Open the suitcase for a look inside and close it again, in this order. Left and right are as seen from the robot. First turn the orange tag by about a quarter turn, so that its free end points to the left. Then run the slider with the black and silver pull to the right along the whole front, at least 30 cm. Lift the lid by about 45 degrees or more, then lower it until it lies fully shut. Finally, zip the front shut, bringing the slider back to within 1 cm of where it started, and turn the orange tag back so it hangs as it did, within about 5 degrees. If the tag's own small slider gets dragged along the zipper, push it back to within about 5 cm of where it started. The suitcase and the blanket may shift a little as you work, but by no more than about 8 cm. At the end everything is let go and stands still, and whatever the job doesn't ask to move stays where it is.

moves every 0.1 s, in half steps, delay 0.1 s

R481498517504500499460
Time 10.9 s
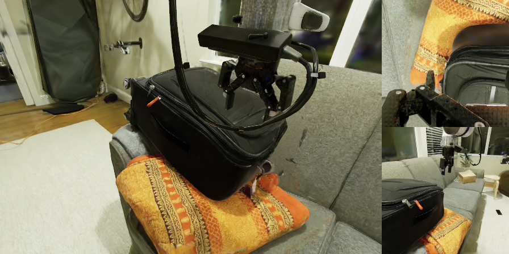C528 R530545343501600509432494573089e434433281

R458496533506500498460
R437492551509500497460
R421488561514502497469
R420482557514504497479
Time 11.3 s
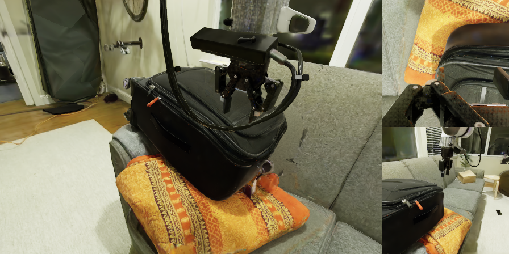C528 R525546350501599512431492572056e433432282

R419480553514504497489
R418478551514504497500
R421480548514504497500
R419480549513504495500
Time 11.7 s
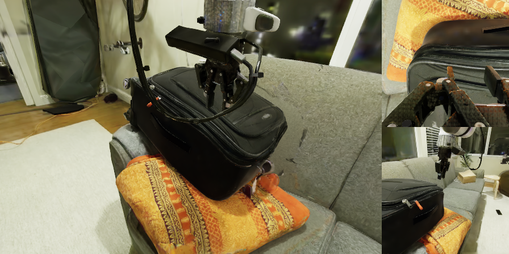C528 R514545359502598518431489571044e428429282

R419480549513506495500
R422482545514506497500
R421482548514506497500
R421482548514504497500
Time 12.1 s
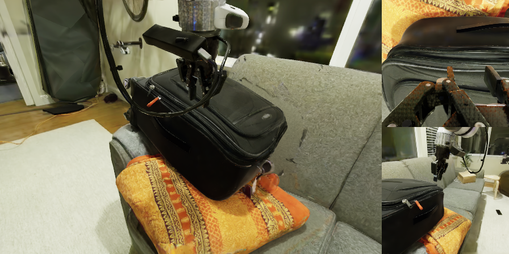C528 R503544368504597524431485571044e423426282

R425482547513504495500
R423480547514504497500
R422480550514504497500
R425482547514504497500
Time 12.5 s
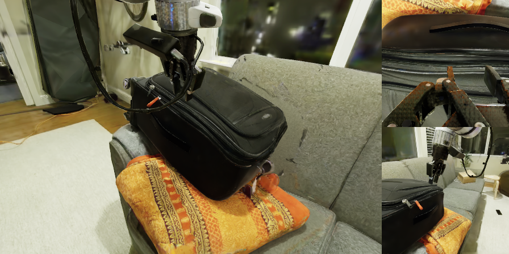C528 R492543376505595530431482570044e419424282

R427482546514506497500
R432482542511506496500
R440484535511504496500
R449484530509504497500
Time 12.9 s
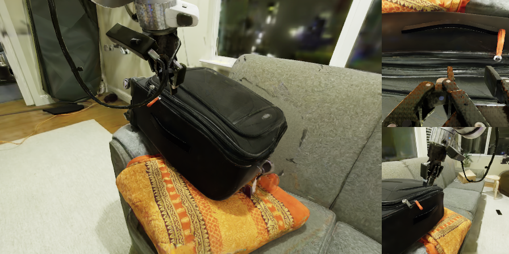C528 R482542384507594535431479569044e416423283

R466486518508504499500
R473486513506504500500
R476486510506504500500
R477486512506504498500
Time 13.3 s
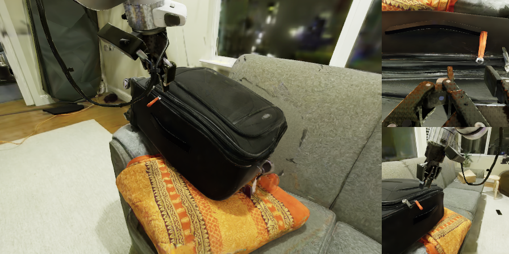C528 R478541388507593537430478568044e414423283

R475488513506504498500
R474488511506504500500
R476488510506504500500
R478488510506504500500
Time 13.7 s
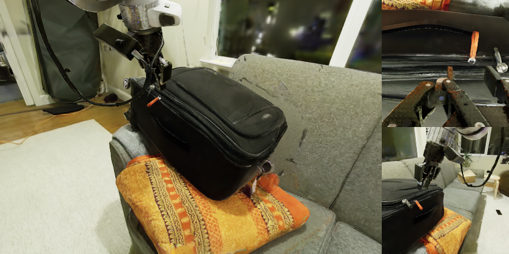C528 R475541390507592539430477568044e414422284

R481488506504504499500
R484488503
R490488501
R493488498
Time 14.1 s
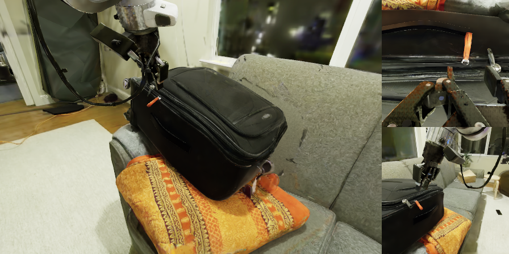C528 R473541391507591540431476568044e413422284

R496488495
R496490495
R496490495
R497494497
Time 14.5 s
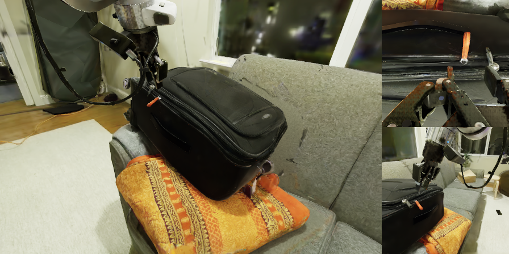C528 R473540391508591540431476569044e413422283

R499496498
hold
hold
hold
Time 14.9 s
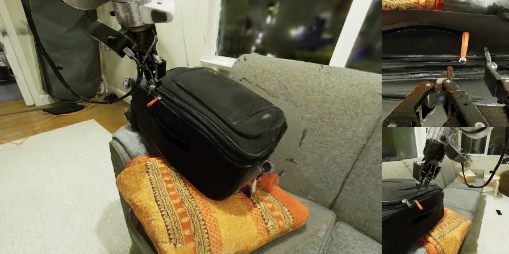C528 R473539391509591540432476569044e412422283

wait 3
R494522502
R490540501
R483568506
R479588513
R484574516
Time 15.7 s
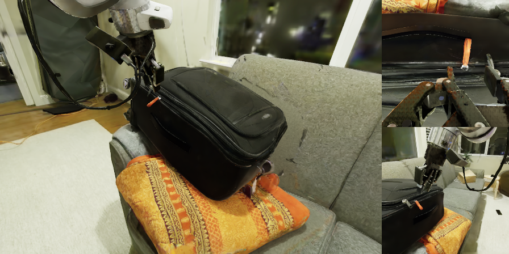C528 R471545390509591540431477569044e413423285

R484574520
R485574524
R484570529
R484568533
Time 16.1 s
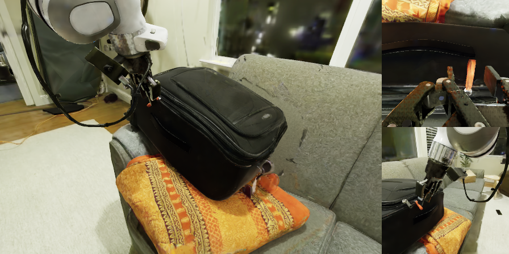C528 R468556391509591539431477569044e416427290

R483552537
R484538541
R486518545
R488504544
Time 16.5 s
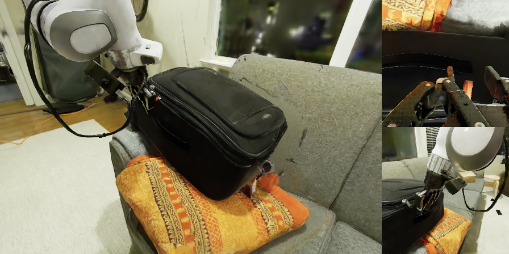C528 R464562394509591540431477569044e417430294

R491492543
R493484541
R496478537
R496474533
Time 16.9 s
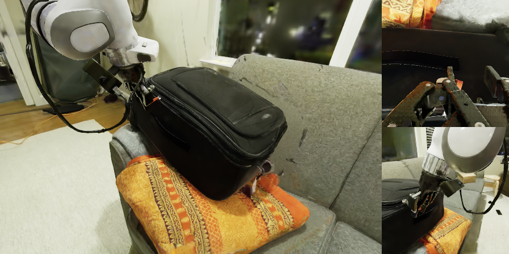C528 R462560399510591541431476569044e415431296

R500470525
R502468518
R506468513
R507472508
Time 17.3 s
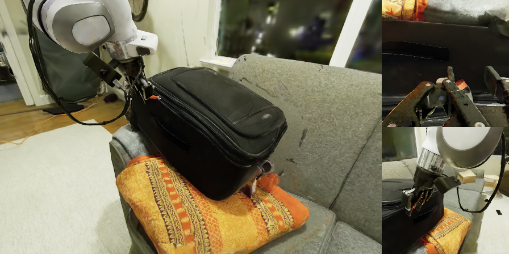C528 R462556403510590542432476569044e413430297

R506478506
R505484502495498504500
R505488502495498504500
R505490502495498504500
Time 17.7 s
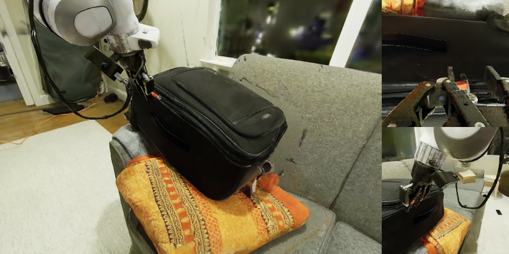C528 R463553403510590542432476569044e413429296

R504498501
R501506497
R501508496
R501510496
R501514496
R501514496
R501514496
R501512497
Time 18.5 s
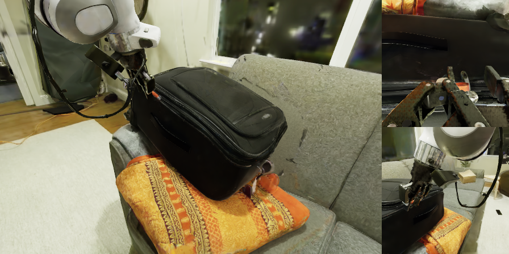C528 R463553403510590542432476569044e413429296

R501510497
R504508499
R504504501
R506502504
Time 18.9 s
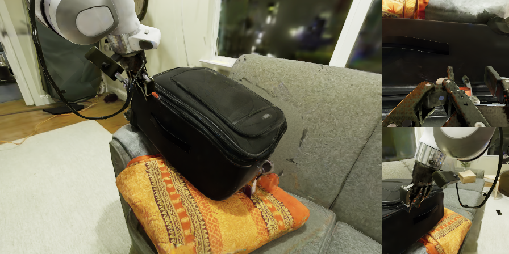C528 R463554402509591540432476569044e413429296

R504500505
R500500506
R498500505
R497500503
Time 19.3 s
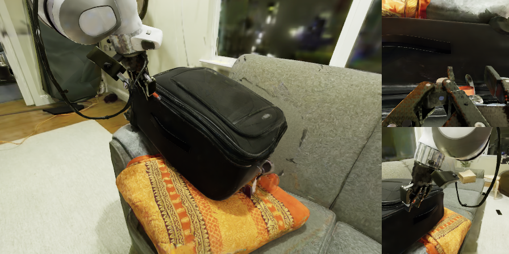C528 R464554402509591540432476569044e414430296

hold
hold
hold
hold
R500500500502498499460
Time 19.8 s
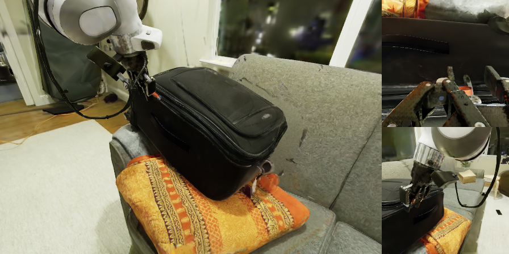C528 R463554403508591540432476569044e414430296

R500500500502498499460
R502500499502500499460
R502500499500500500469
R500500500500500500479
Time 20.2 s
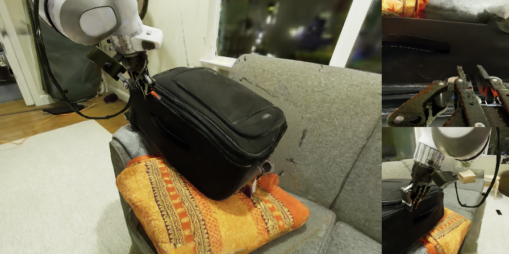C528 R464554403508591540431476568011e414430296

R500500500500500500489
R500500500500500500490
R500500500500500500490
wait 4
R507504496
R516508492
R534516482
R552524474
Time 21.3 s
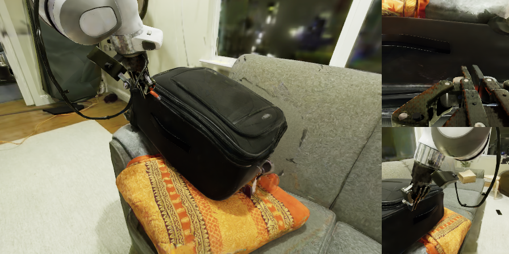C528 R464554402508591540431476568010e415430295

R568530458
R575532447
R577534442
R577534440
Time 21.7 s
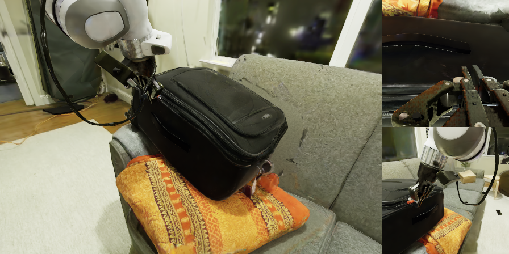C528 R472557395507591540430476568010e419430293

R575534441
R575534441
R572534439
R572534439
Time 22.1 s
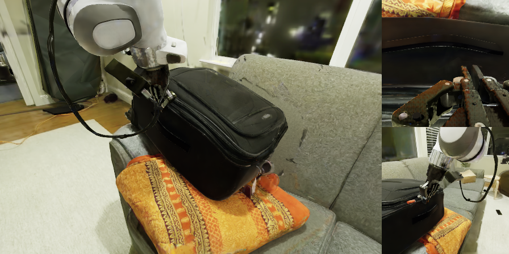C528 R481560386506592539430476568010e425431289

R570534440
R570534440503504497491
R569534441503504497491
R569534441503504497491
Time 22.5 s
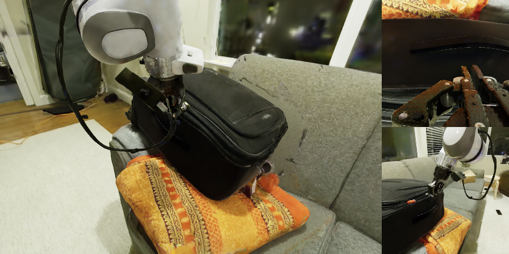C528 R489563378506592539430476568010e430432285

R569534441503504497491
R568532439503504497491
R569532441503504497491
R569532441
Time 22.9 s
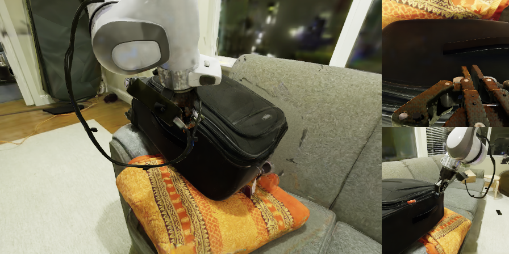C528 R499567368507592540430476567010e436434280

R569532441
R569532441
R569530441
R569530441
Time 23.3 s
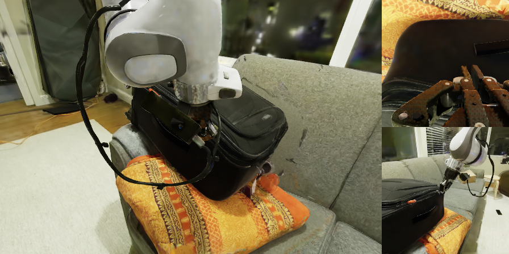C528 R509570358508591540430476568010e441436276

R565530444
R564528446
R554526454
R548522462
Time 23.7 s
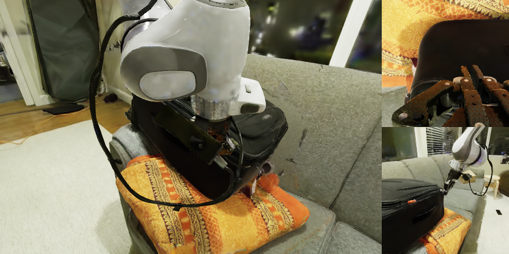C528 R517574350509591540430477568010e445439272

R537518473
R529516480
R520512489
R513510495
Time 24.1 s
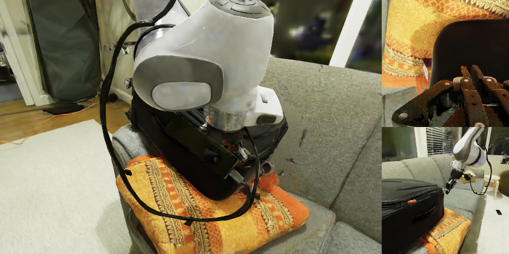C528 R521575345509591540431476568010e447441270

R509508501501502502535
R505508502501502502535
R506508504501500502534
R503504501501500502524
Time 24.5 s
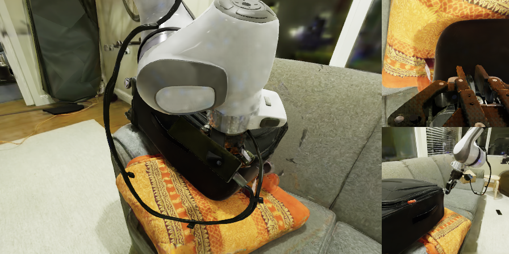C528 R522577345508591541431476568030e448442270

R500498500500500500515
R498494501500500500505
R496492499
R496494499
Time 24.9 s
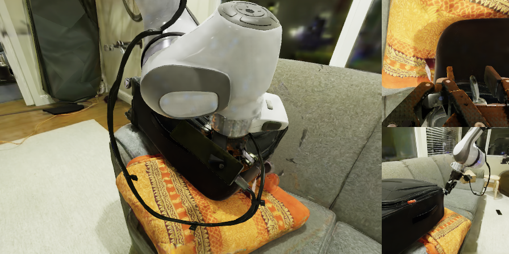C528 R523577346508591541431475568044e449443269

R495494498
R495494498
R497496497
R496496495
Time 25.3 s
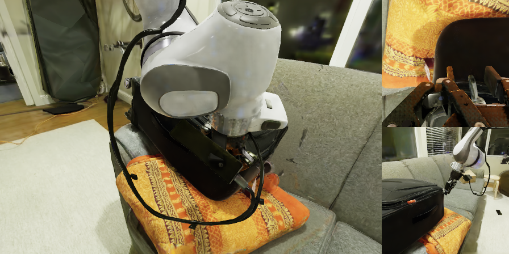C528 R523577346508591541431475568044e449443269

R496496495
R494480489498500501540
R490466482498500501540
R471448484498500501540
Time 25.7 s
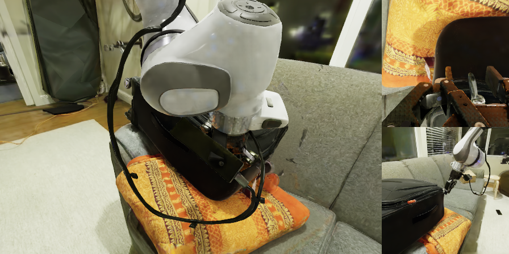C528 R523575346508591541431475568057e448441269

R452434489498500501532
R420426513506502504522
R397420533513506506513
R395432546518508509500
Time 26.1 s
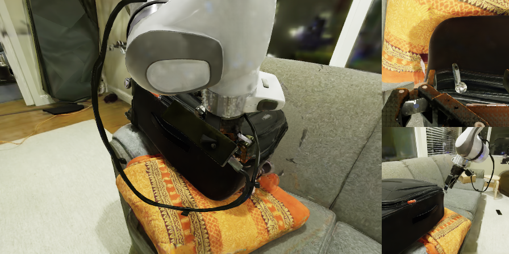C528 R516565348507590544432472568089e442434267

R409446548519510506500
R428462543518508502500
R443476549517508501500
R451484555517508501500
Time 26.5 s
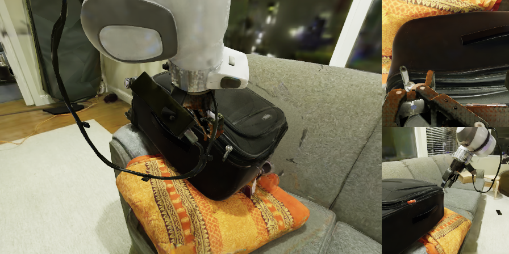C528 R503557357505586551437463568089e437429264

R458488557517508501500
R474494543513506500500
R484500539513506500500
R491504535511506501500
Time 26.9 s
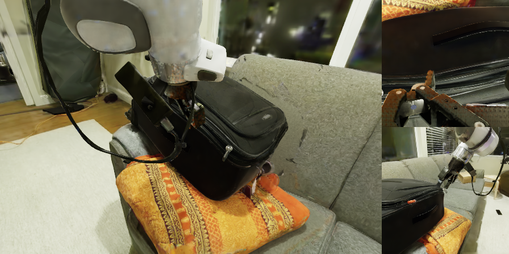C528 R495553366504582557440457567089e437429264

R491506535511506501500
R495508534510506499500
R498506530510504499500
R501508527509504497500
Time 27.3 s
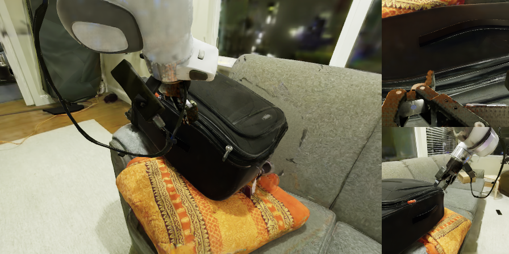C528 R492553370504580560442453566089e438430263

R504506524508504497500
R505506521508504497500
R503506522508504497500
R506506523508504497500
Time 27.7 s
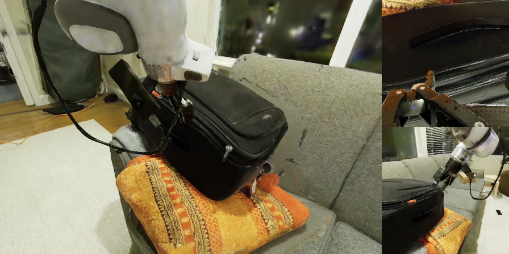C528 R490553372504579561442452566089e440431263

R508506518506504498500
R513508513506504498500
R515508507
R515506507
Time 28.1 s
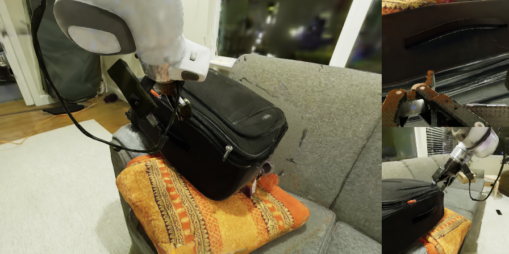C528 R489552374504578562443451566089e441432263

R515508507
R513506508
R511506507
R508506506
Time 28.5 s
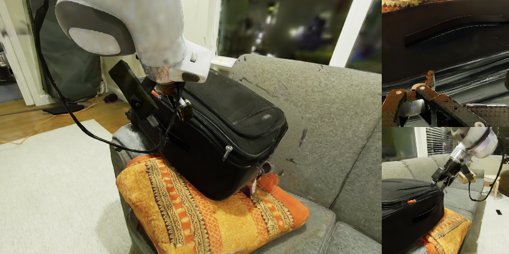C528 R490553374506577563444450566089e442433263

R503504503
hold
hold
hold
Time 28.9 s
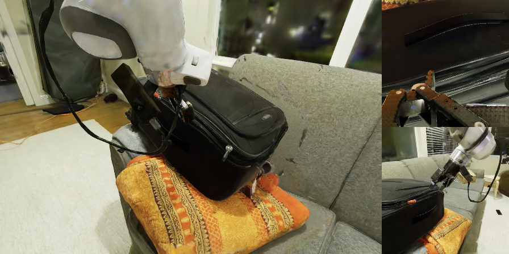C528 R491554375506577564443450565089e444435263

hold
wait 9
R493516511499510509500
R486530522501520515500
R487532523501520515500
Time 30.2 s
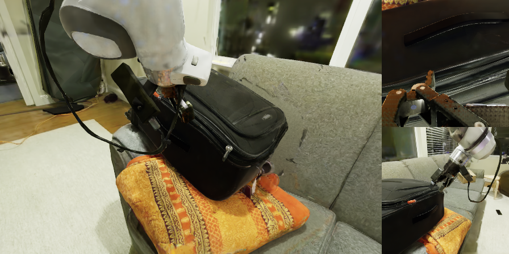C528 R490554375506577564446449567089e444435263

R488540527499524517500
R492544526501524521500
R498546526503526520500
R503538522503520516500
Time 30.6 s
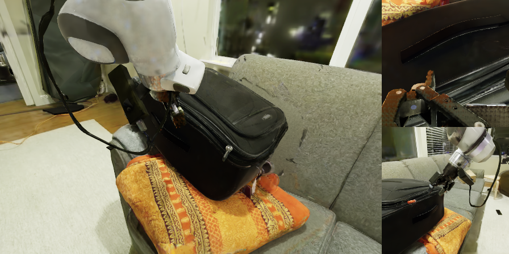C528 R487558377506577563456445571089e445437265

R508534525503520514500
R509530527503520514500
R510528530503520514500
R508526529502518512500
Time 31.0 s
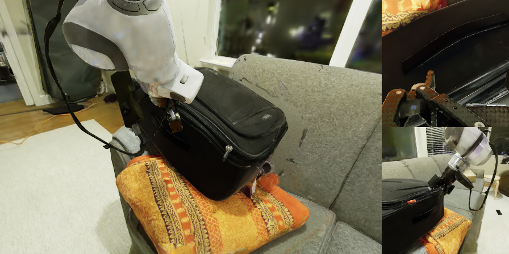C528 R487561378506577564466442574089e447440267

R510524528501514510500
R511524526501512508500
R512522523500510506500
R511520520500508506500
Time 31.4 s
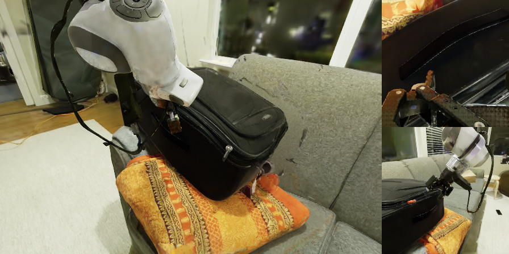C528 R488562380507577564471441575089e448441269

R510518518499506504500
R507516515499506504500
R505514513499504504500
R503514514501504504500
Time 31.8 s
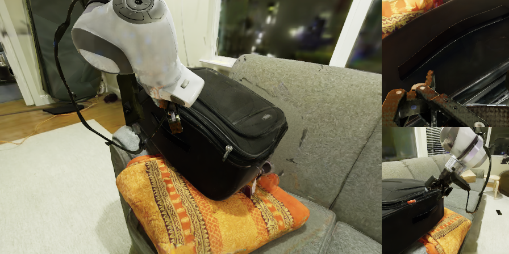C528 R489563381507577563472441575089e448442270

R503512514501504504500
R502512512
R503510508
R504506505
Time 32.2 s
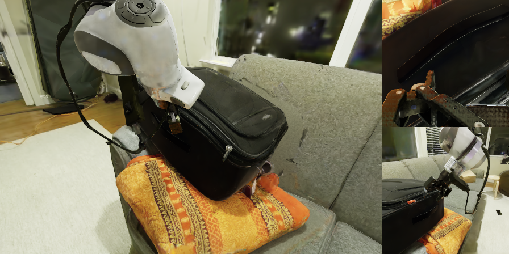C528 R489564382507577564474440576089e449443271

R503502501
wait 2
R507498502
R510494505
R512488504
R515484506
R516476503
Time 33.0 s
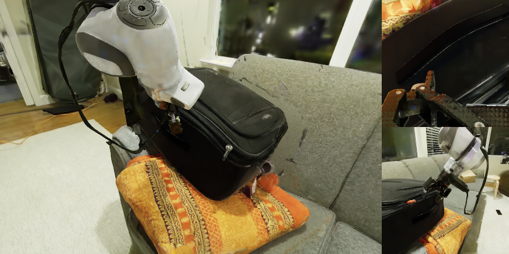C528 R489564383507577563474440576089e449443272

R517470501
R518460498
R518454496
R514446497
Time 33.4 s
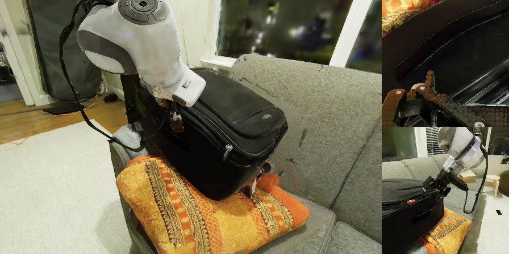C528 R490563383507577563474440576089e447441272

R514436497
R518428496501496496500
R522420497499490492500
R528422495498480482500
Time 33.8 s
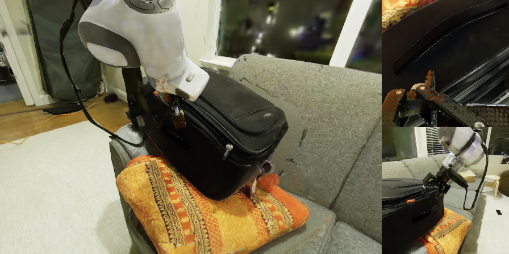C528 R492558383506577564472440575089e444438273

R534428495497470473500
R537434496496464470500
R537442496497460465500
R535444499497456465500
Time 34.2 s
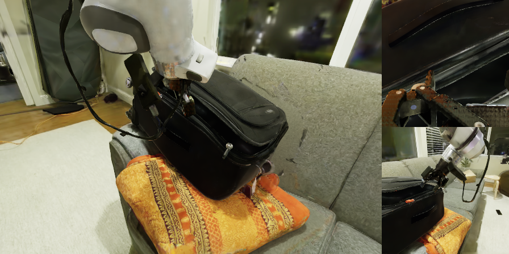C528 R496551383507577563454446571089e440434272

R536446500496454463500
R535444503497458467500
R533444504498460469500
R523446494500468475500
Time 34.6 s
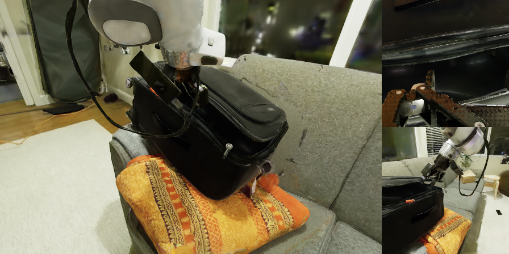C528 R500546385507577563433457561089e439433271

R512448485499472479500
R517438488499480485500
R523424492499484490500
R534404501499488492500
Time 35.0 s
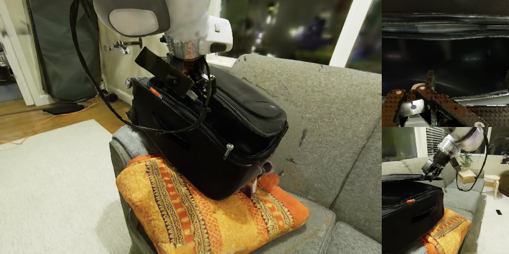C528 R503541385508577564426462555089e437431270

R541390507499490496500
R549382515499492496500
R554380522497494499500
R558384527497494499500
